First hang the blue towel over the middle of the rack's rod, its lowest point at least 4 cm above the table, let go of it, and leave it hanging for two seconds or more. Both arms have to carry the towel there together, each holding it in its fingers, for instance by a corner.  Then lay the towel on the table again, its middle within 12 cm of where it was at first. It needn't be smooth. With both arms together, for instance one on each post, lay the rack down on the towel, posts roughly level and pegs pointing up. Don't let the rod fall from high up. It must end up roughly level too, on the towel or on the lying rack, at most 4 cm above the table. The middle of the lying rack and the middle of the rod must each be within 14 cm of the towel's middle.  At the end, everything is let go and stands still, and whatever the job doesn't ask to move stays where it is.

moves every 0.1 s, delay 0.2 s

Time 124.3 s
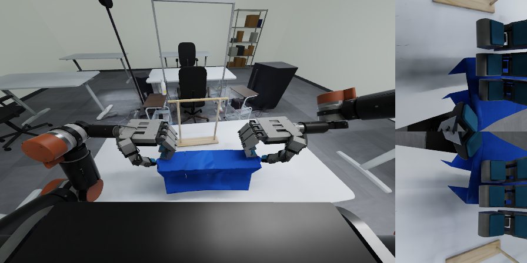C545 R561598310495600494585501448009e642517290 L463598308505600495585499553008e389621287 E500543

R503513494498501500500 L503513495498501500500
R502509496 L502509497e507506492
R502509497 L502509497e507506491
R503512496499500500500 L503511496499500500500
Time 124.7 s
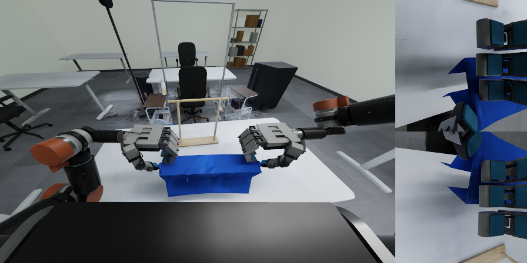C545 R562604308495600492585500447009e643521292 L465604306505600492585500553008e390624283 E500543

R503513495 L503513495498500500500
R503513495498500500500 L503513495
R503513494 L502513495498500500500
R502513495498500500500 L502513496
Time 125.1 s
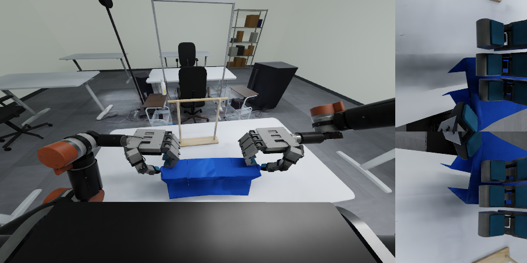C545 R563608307495599491585499447009e644524294 L466608304505599491585500552008e391627279 E500543

R501509496 L502510497
R501510500498500500500 L501510500498500500500
R501512502 L500512502497500500500
R500514502498500500500 L500514502
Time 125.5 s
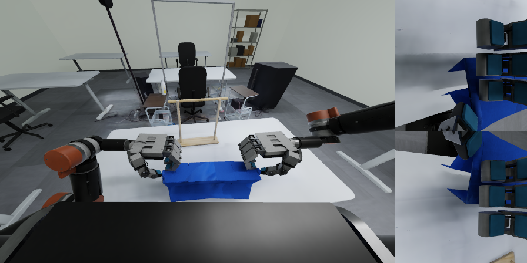C545 R564613305495599488585498447009e644528296 L467613303505599489585501552008e391630275 E500543

R499514502497500500500 L500514502497500500500
R499514502 L500514502497500500500
R500511502498500500500 L500512502
R500508506 L500508506
